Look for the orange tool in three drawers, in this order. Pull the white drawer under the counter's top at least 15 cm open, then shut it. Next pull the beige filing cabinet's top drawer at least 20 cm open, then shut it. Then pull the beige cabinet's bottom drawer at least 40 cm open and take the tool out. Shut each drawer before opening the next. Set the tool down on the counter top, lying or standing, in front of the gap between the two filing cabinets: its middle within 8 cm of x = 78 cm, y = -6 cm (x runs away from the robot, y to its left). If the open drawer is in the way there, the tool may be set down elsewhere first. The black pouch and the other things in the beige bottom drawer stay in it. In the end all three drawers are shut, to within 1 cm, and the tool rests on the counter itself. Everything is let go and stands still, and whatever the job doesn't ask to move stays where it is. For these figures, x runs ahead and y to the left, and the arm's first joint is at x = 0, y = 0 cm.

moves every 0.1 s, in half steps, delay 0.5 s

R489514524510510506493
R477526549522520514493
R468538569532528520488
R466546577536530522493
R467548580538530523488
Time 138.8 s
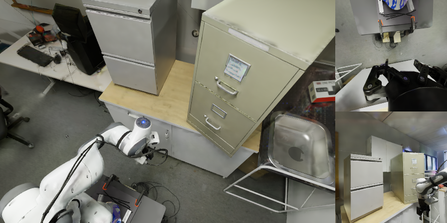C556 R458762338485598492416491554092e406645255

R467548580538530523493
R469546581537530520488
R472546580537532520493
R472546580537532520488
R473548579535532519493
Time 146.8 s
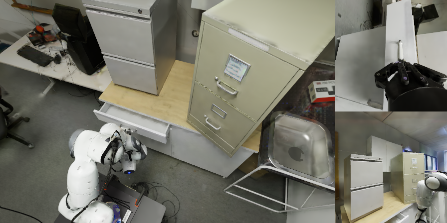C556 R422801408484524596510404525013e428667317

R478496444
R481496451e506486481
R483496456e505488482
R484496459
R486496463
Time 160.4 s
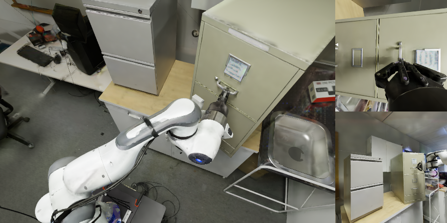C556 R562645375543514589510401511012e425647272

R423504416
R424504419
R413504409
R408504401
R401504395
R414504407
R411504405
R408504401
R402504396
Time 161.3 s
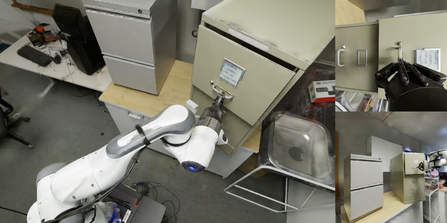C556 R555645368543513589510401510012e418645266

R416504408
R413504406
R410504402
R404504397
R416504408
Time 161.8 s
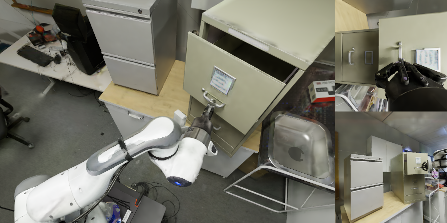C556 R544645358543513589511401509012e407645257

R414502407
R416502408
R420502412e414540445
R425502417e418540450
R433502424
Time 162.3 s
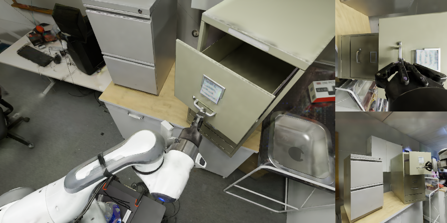C556 R534645347543513589510401510012e396647248

R446502436
R463502455
R478502470
R489502478
R494502483
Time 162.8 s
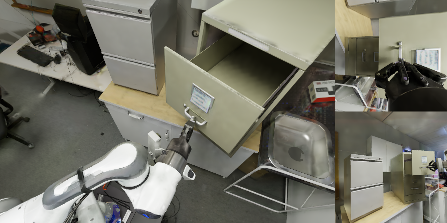C556 R524645338544514589510401510012e386651242

R498502487
R502502492
R505502496
R505502496
R506502494
R506502494
R505502496
R505502496
R506502494
R505502496
R505502496
R506502494
R506502494
R506502494
R506502494
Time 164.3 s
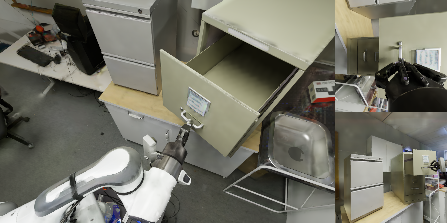C556 R521645335543513589510401510012e382653240

R506502494
R506502494
R520502509
R535502524
R555502544
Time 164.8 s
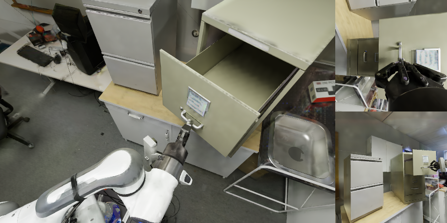C556 R521645335542513590510401510012e383652240

R576502565
R592502581
R584502572
R590502577497506501490
R592502578497506501490
R598502584497506501490
R582502571497508501490
R587502574497508501490
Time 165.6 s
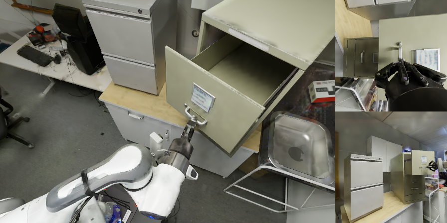C556 R527645341540512591509401509011e389650243

R590502577497508501490
R594502582498508499490
R582502571500508500490
R585502574500508500490
R590502577500508500490
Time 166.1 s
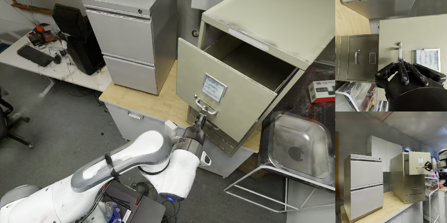C556 R538645351539513591510401510011e402646251

R593502584500508500490
R582502571500508500490
R577502568500508500490
R574502564499508502490
R568502558499508502490
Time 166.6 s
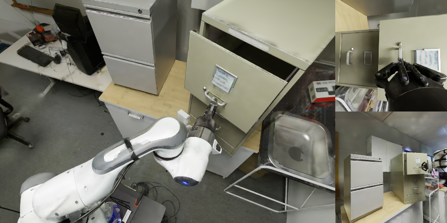C556 R548645362539513591510401510012e413645260

R566502557499508502490
R562502553499508502490
R559502551501508503490
R548502538501508503490
R500500500500500500490
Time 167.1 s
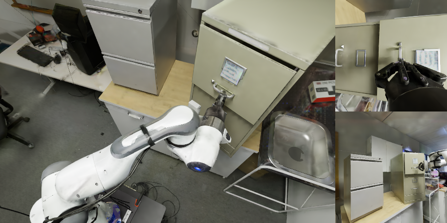C556 R558645371539513591509401510011e422646269

hold
R507502508
R507502508
R506502506500500500533
R504502505500500500533
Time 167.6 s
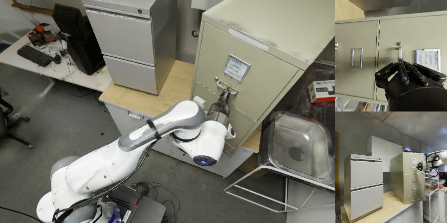C556 R562645375539513591509401511011e427647273

R499500497500500500531
R484494500502498501521
R460486489502496501511
R442484477
R427500459503492504492
R412520449502490505492
R405536445502488505494
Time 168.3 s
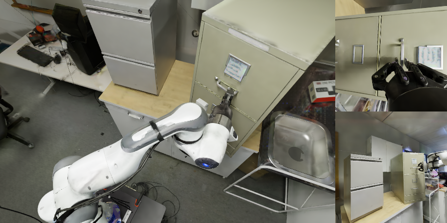C556 R565646372541514590508401512037e428648273

R415560464501484507500
R425578483501482507500
R437590502501480510500
R446566511502484508500
R453566515502484508500
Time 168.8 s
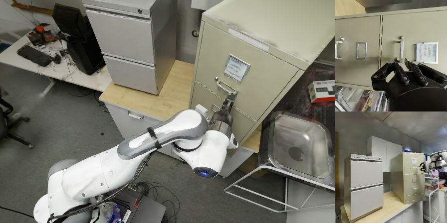C556 R563647364542514590508401512036e425647270

R458568518503484506500
R465582517502484508500
R469564519503486506500
R471566518502486508500
R469568519502484508500
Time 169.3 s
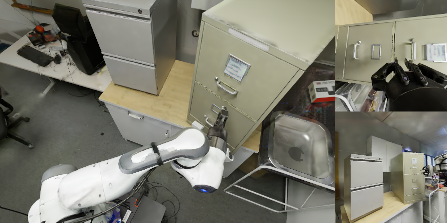C556 R558661358535517592511402514036e422646266

R469580519502482508500
R471560518503486506500
R473564519503486506500
R470568520502486508500
R470580520504484509500
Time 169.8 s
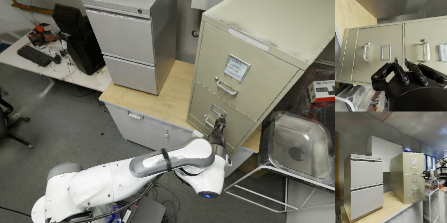C556 R558675358529518594513402515036e425646267

R470560520504486509500
R473564519504486509500
R473568519502484508500
R473576519504484509500
R475558520505486507500
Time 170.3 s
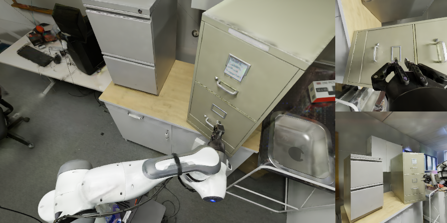C556 R558690357523520595514403517036e430648270

R480560528505486507500
R484564537502486508500
R488564542502486508500
R488548542503488506500
R494532552503490506500
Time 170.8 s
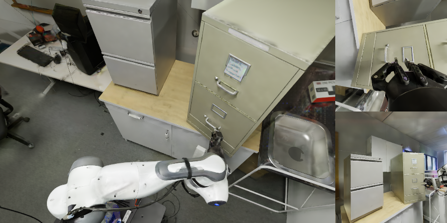C556 R558705356516522596516403519036e437650274

R498516558504490505500
R497504563504492505500
R496500562504492505500
R493500558506492506500
R491498554505494507500
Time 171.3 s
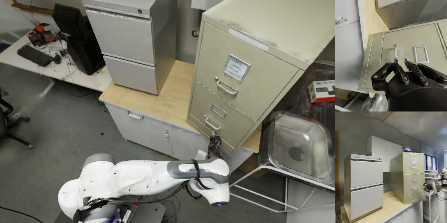C556 R559719358511523597518404521036e444654278

R488496551505494507500
R487494548503494506500
R485494547503494506500
R485492547505494507500
R483492543505496507500
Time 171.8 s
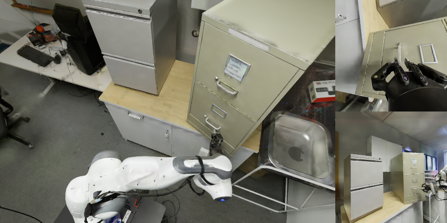C556 R562723363509523597517404521036e449658282

R480490539505496507500
R479488534505496507500
R477484533505496507500
R478484531505496507500
R476484530505496507500
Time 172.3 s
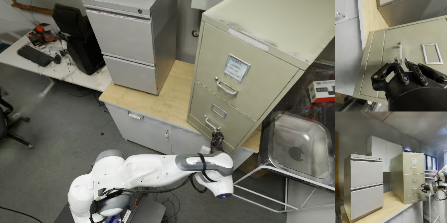C556 R564724366508523597517404521036e451660284

R478486527503496506500
R484488516502498505500
R490490506
R495494497
R496496495
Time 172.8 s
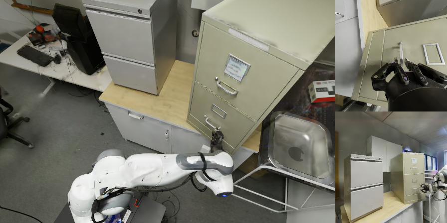C556 R563724368507522597517404521036e451660284

R496496495
R496498495
R496502495
R496504495
R496506495
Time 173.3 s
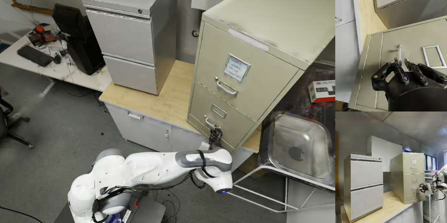C556 R561723371506521598520404520036e451660285

R497504496
R497504496
hold
hold
hold
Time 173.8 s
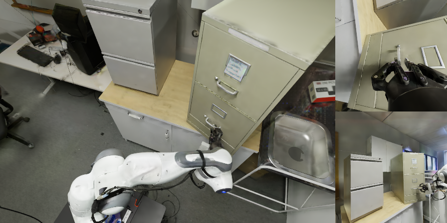C556 R561722371506521598520404519036e451660284

hold
hold
R507504516
R510506531
R513506535
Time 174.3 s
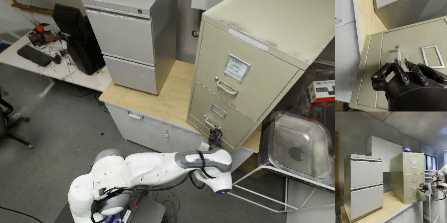C556 R561723371506521598520404519036e451660284

R517508532
R520506525
R523508520
R523508517
R523508517
R523508517500502500464
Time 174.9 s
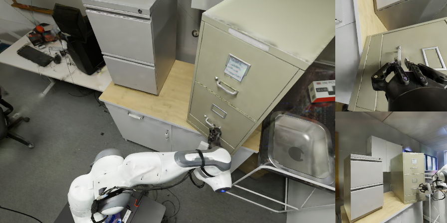C556 R560723373505521598520404520036e451660284

R523508517500502500464
R521508516500502500468
R517506511502502501478
R510500506502502501488
R510500506502502501488
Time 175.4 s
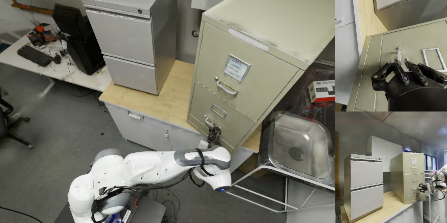C556 R560723373505521598520404520034e451660285

R497500494502502501488
R484500480
R463500459
R441500438
R422500418
R402500400
R390500389
R384500383
R382500379
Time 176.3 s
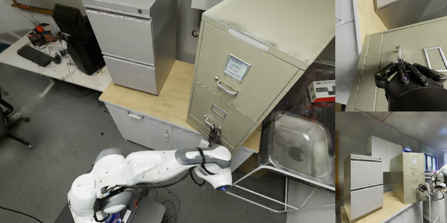C556 R561724374505522598519404520012e451660285

R382500379
R382500379
R382498379
R383498380
R383498380
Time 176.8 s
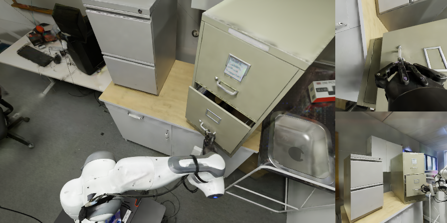C556 R551724365506521598519404520012e443654279

R385498381
R385498381
R387498382
R389498383
R389498383
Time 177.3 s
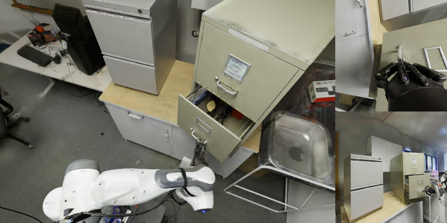C556 R538724352506522597520404520012e432649270

R390498384
R392496385
R392496385
R396496387
R397496388
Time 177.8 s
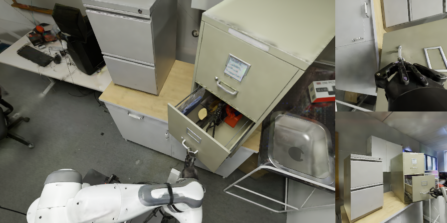C556 R524724338506523597520404521012e420646260

R399496389
R400496392
R402496393
R403496394
R405496395
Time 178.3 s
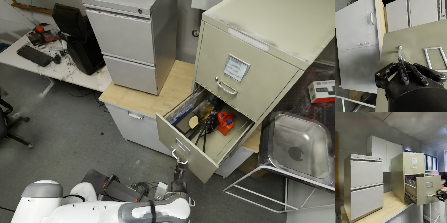C556 R510724325504523597519404521012e406646252

R409496399
R417496406503506499490
R429496417503506499490
R440496428503506499490
R450496438
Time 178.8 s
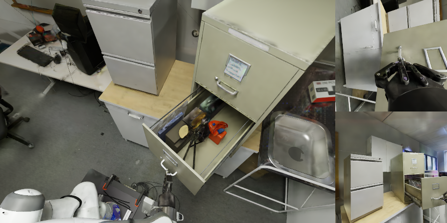C556 R496724311503522597519404521012e391649247

R464496450
R480496466
R491496479
R499496486
R503496490
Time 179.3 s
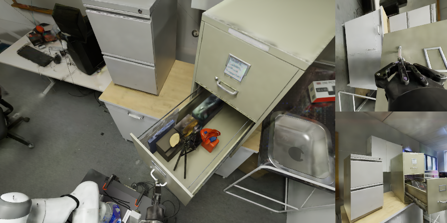C556 R484724300504522597519404521012e379652246

R507496495
R513496498
R512496500
R512496500
R512496500
R512496500
R512496500
R512496500
R512496500
R512496500
R512496500
R512496500
R512496500
R512496500
R512496500
R512496500
R506498497502504501532
R498500495502504501532
R493498487503504502531
R484494484505500503521
R472492468505500503511
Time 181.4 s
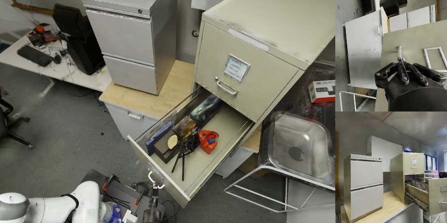C556 R482724298504522597519404521012e376654246

R460490453
R451454436501498503500
R448416425495498504500
R461374446490502506500
R473346471484504507500
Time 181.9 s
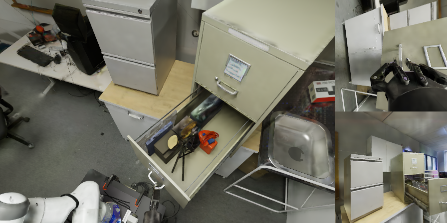C556 R484724295507523597519404521044e375654247

R480336498480504507500
R483338511476504507500
R486344513476504510540
R490348510476504510540
R498352508474506513540
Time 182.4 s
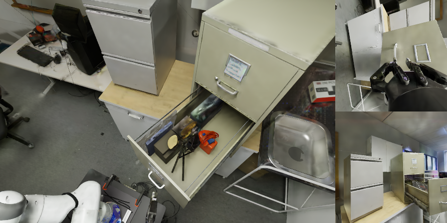C556 R483714283511527596522405524044e369656249

R505356507472506514530
R523378517465510517520
R541400525457512520511
R559438535453514522500
R572464540451514523500
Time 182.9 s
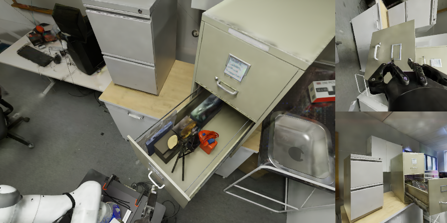C556 R485682283518541590526410536062e361661253

R561488527464510519500
R566504525465512517500
R572512524463516516500
R558512516467514514500
R560512524465516513500
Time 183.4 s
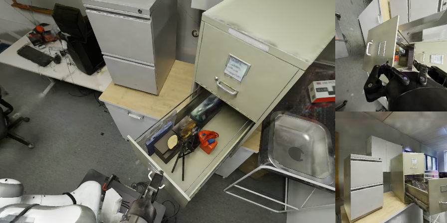C556 R491659288524561576535422552088e366657257

R566514525463520514500
R557512518468516512500
R564514521465518513500
R570514523463520514500
R560512515468516512500
